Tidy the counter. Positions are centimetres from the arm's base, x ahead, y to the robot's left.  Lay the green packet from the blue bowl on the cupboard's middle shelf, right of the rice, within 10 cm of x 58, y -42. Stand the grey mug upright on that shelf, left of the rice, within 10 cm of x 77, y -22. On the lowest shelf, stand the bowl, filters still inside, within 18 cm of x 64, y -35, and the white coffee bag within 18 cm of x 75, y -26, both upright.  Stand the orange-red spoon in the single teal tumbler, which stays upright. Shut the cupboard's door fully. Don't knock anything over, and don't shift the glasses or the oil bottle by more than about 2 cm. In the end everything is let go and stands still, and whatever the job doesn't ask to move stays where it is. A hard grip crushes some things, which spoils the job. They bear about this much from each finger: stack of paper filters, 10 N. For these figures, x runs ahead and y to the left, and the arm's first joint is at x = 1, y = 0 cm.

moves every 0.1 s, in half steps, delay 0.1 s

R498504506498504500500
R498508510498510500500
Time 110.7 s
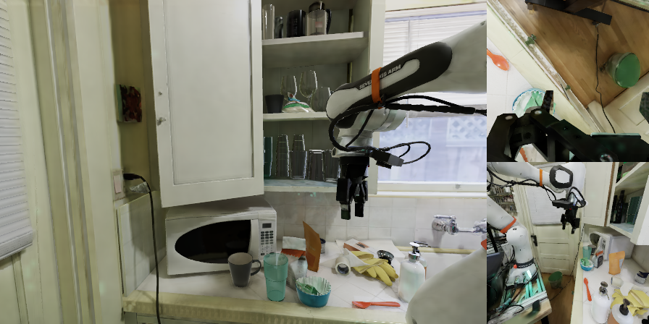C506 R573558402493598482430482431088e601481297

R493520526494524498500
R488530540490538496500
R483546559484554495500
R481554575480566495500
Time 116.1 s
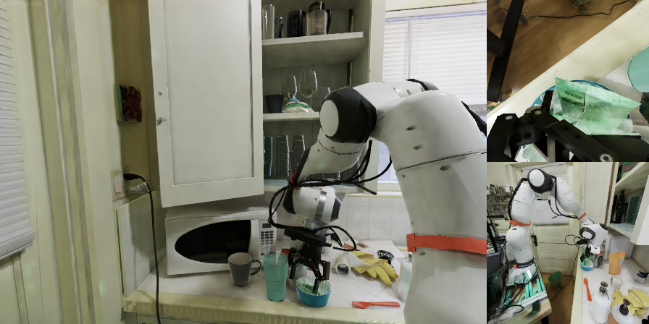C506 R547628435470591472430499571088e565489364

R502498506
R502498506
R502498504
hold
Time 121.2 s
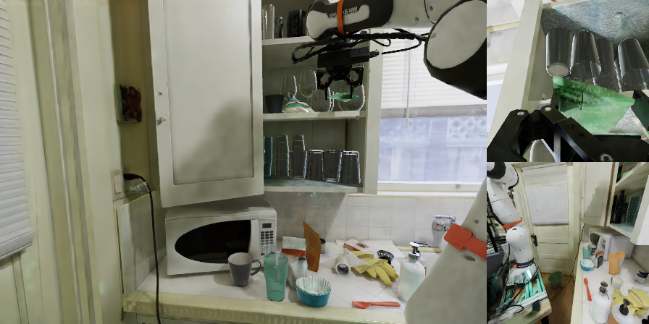C506 R585468461521582553407500538075e585475323

R506480508
R506482506
R506484506
R502490504
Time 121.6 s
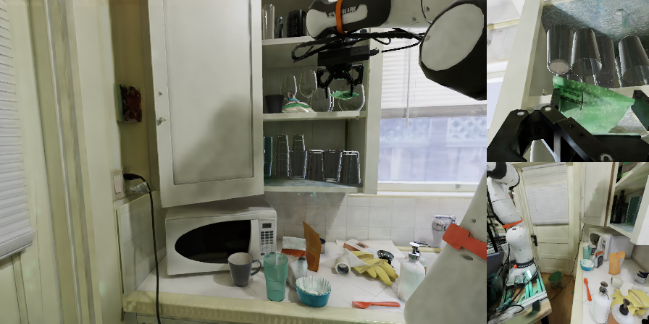C506 R586466461522582554407500538075e584475324

R498496502
R496498500
R496500500
hold
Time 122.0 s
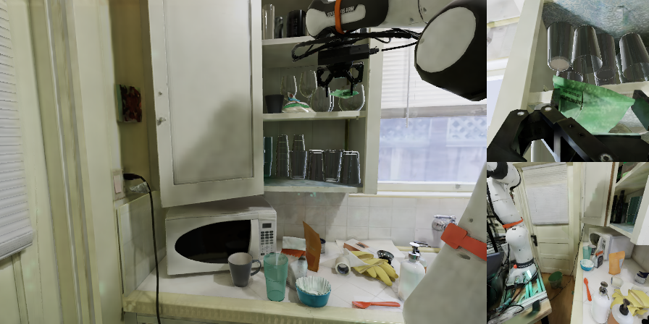C506 R586466462522581554407501538075e584475325

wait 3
R502502508
R503504518
R508508546
R511510575
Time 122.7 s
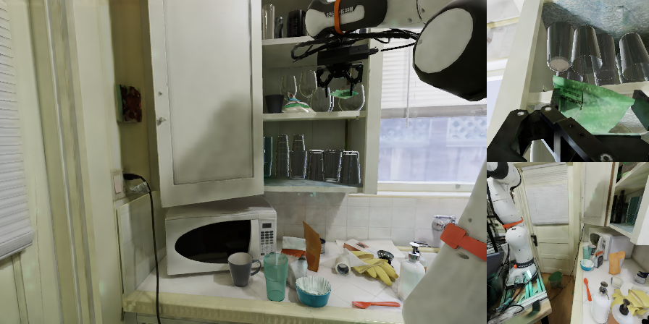C506 R586466463522582553407500538075e583475328

R517512607
R522510631
R522508631
R521506623506502498490
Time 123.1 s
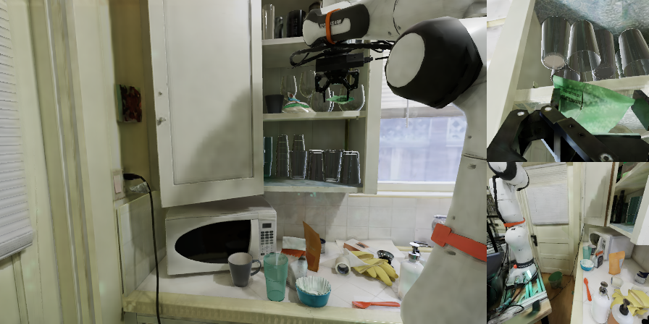C506 R588470476521583552407500537075e580477338

R516502601506502496490
R513500581506500496490
R509496558506500496490
R508494542506500496490
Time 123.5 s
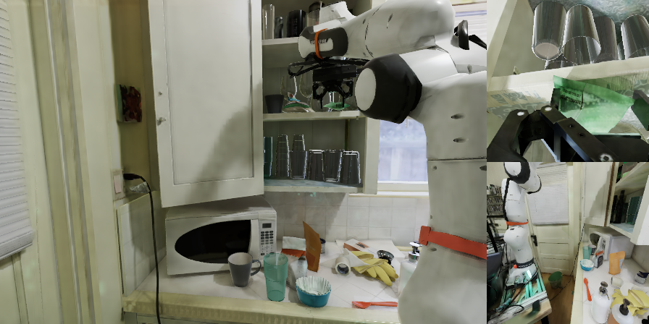C506 R589474489521583552407500538075e576481351

R507490528506500498490
R505488518506500498490
R505488512506500498514
R506488510506500498513
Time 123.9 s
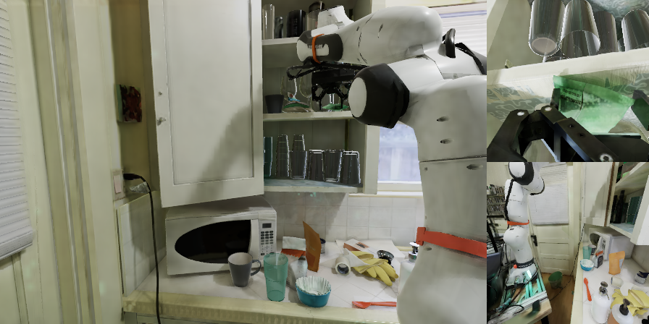C506 R589474490521583552407500538075e576482354

R506488510506500498513
R506488510506500498505
R504492508
R500496506
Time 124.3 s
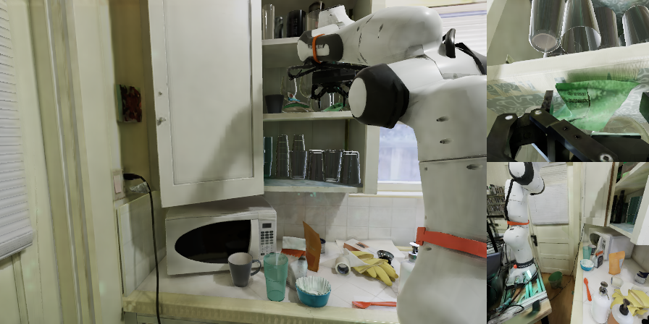C506 R591472491522581554408500538088e576482354

R496498502
R494500502
R496502500
hold
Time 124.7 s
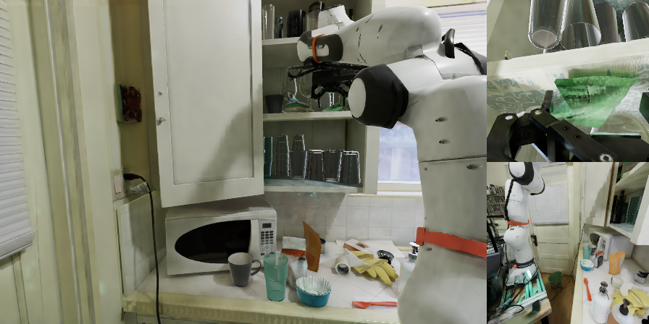C506 R590472492522581554407500538088e576482354

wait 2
R498492492
R495482486
R491468470498498504500
R490458454496494506500
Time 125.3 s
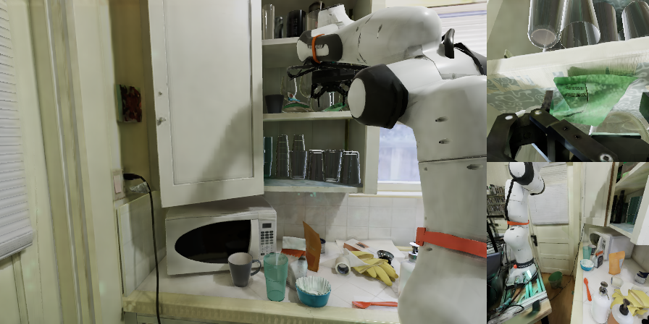C506 R590471492522581555407499538088e576482354

R495470438489484512500
R503486426487474517500
R516504409481460527500
R525516393479450533500
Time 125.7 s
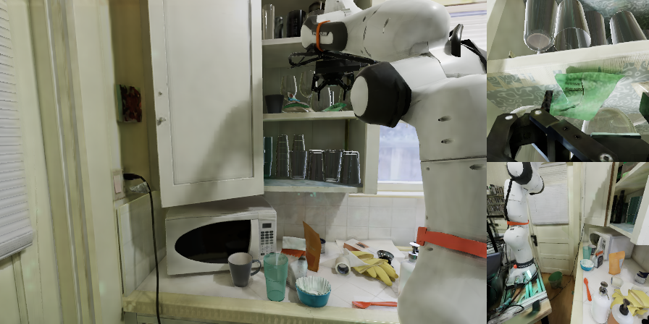C506 R588467484510584553404494527088e578481352

R529526377474442539500
R528530369474438543500
R522540369474438543500
R517548377476438541500
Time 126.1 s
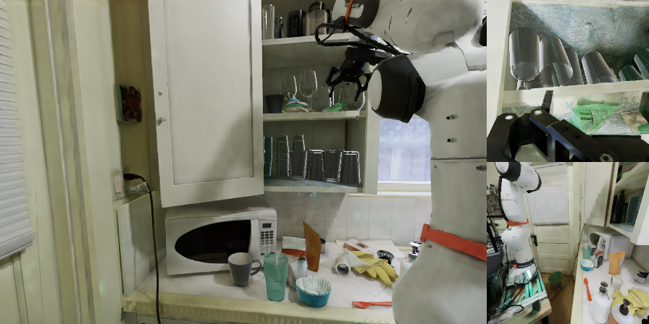C506 R594470466474588539404473497088e584479347

R509570392478446537460
R504588406480452535460
R493620422485462531460
R485646429487470529460
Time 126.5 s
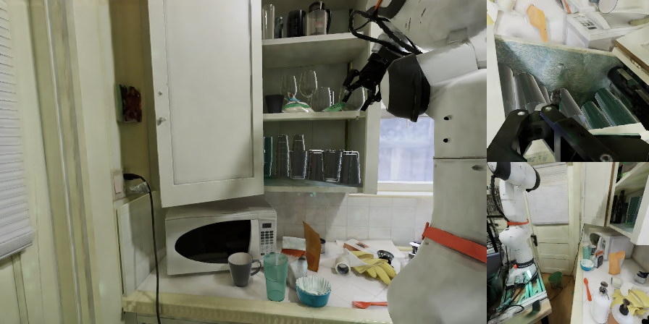C506 R597483456454586523412459478060e587478343

R474668443491480526465
R464680454497488522476
R452690460499494518486
R446696460499498512500
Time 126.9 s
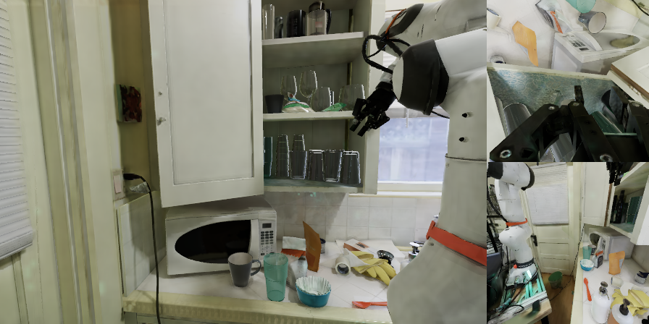C506 R597508455444581519418449475030e588476336

R446698458500498508500
R448698456500498506500
R450696458502498506500
R452692460502500506500
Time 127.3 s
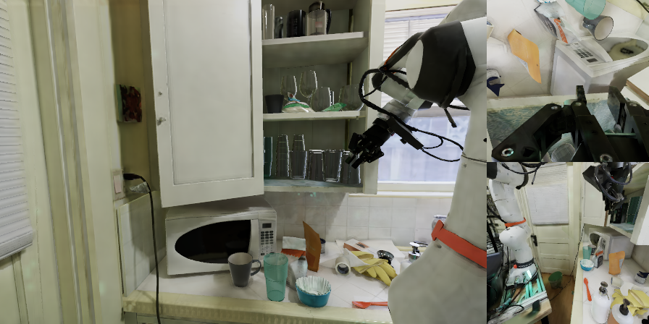C506 R594534455442579520419447475030e588476331

R449688466504500508500
R449686468504502508500
R449686470502502506500
R453688470502504506500
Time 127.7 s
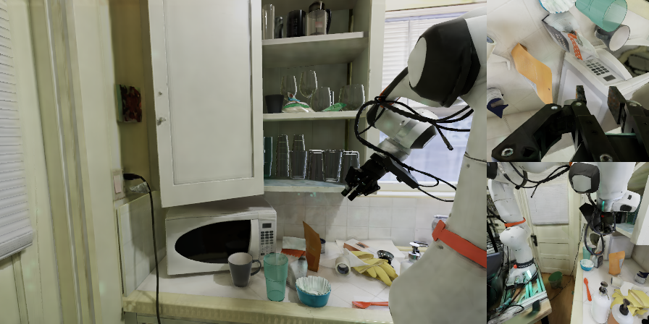C506 R590561453440577523420445475030e588476332

R453690468500506506500
R456692464500508504500
R456690458500512504500
R456690452500514502500
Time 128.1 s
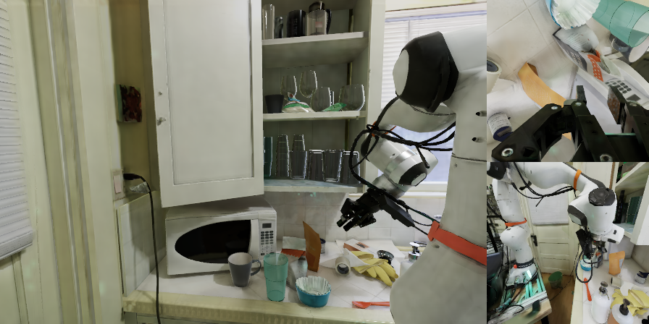C506 R586588451439574527421442479030e586477339

R456676444498516502500
R457664440498516500500
R458636442496514500500
R460614446496514500500
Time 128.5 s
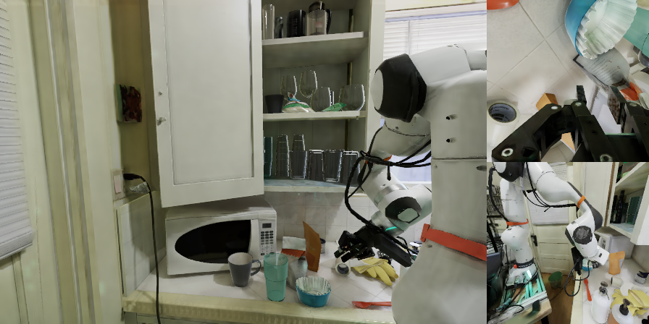C506 R582613445441573534420441487030e583480349

R466580454496510498500
R470556463498506498500
R473532469
R475516475
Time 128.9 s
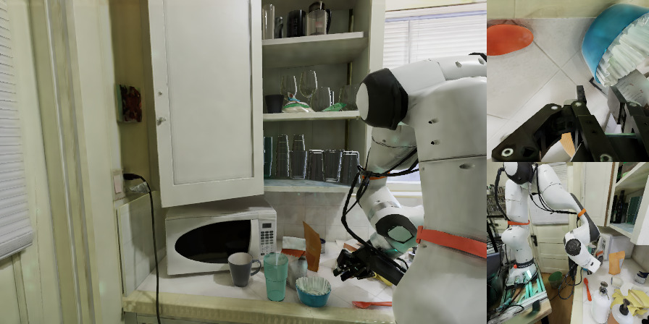C506 R581623442444574538419442492030e581482355

R477508477
R477506477
R475506477
R475506477
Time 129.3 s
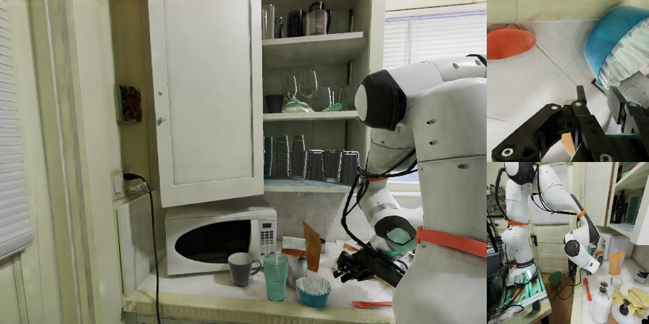C506 R580624442444574538419442492030e580482356

R479504479
R485498485
R492494492
R498490498
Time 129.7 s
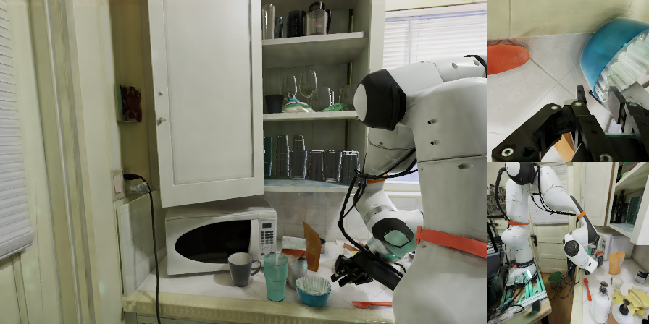C506 R577625439444574536419442492030e580482355

R502490500
R502492500
R502496500
hold
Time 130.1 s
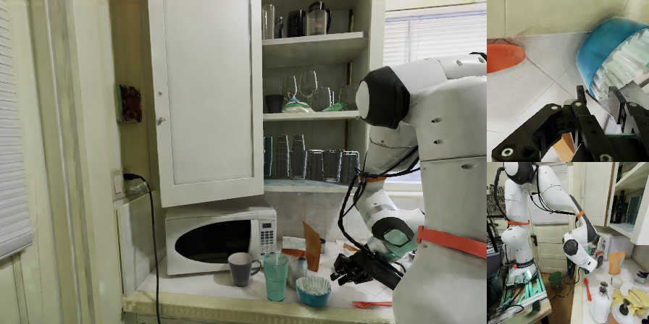C506 R577624439443574537419442492030e580482354

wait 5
R492512506
R485522511496498502500
R473540521
R465558529
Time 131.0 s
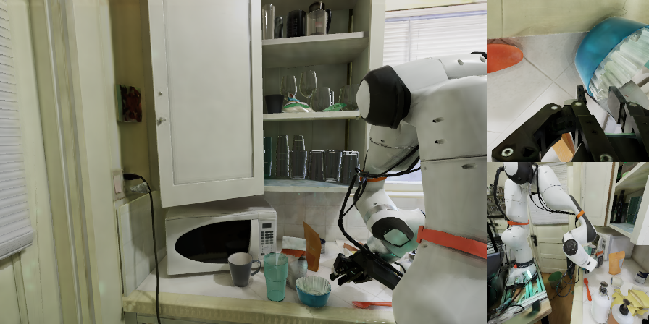C506 R576625439443574536419441492030e580482355

R462566536
R462570538
R470560535
R477548531
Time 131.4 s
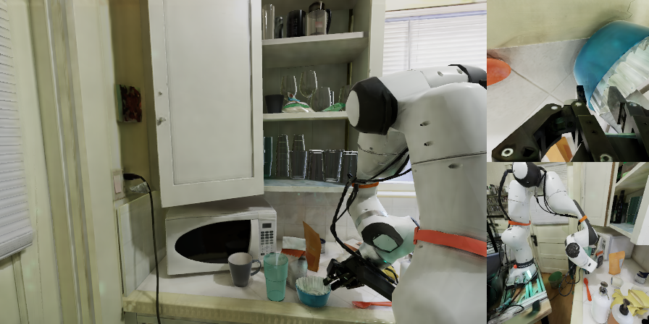C506 R570632442443574536420441493030e577486362

R487532527
R493522524
R495514520500500500482
R495512518500500500482
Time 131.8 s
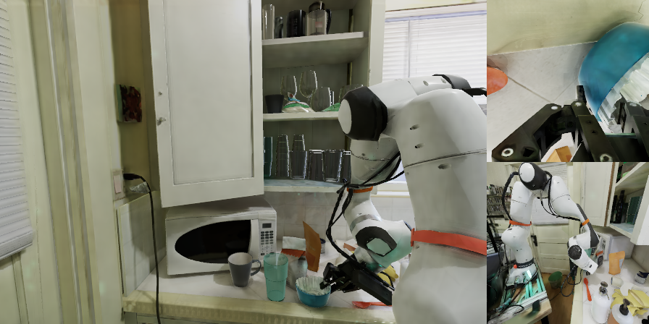C506 R569634443443574535419441493027e576488365

R493510516500500500485
R493510514
R495510512
R498510508
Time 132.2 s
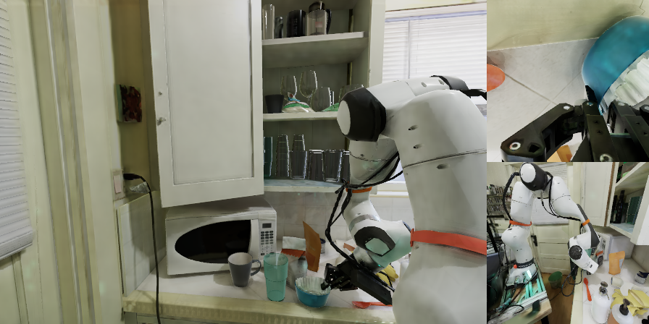C506 R568635445443574535419441493012e575488366

R500506504
R504502502
R504500500
R504496500
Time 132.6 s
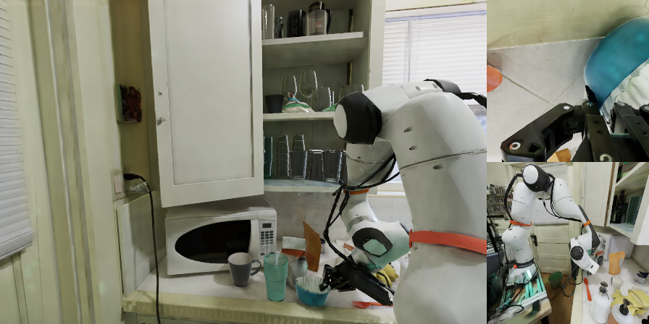C506 R568636445443574535419441493012e574489367

R504496498
hold
hold
hold
